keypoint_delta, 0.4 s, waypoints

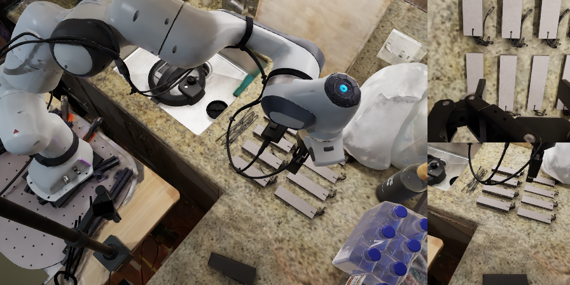R 234 858 343, 1 100 2, 56 -2 83, 79. Camera 1157, 0 91 41, 100 0 0

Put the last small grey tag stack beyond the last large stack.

R478465522497498496501503493
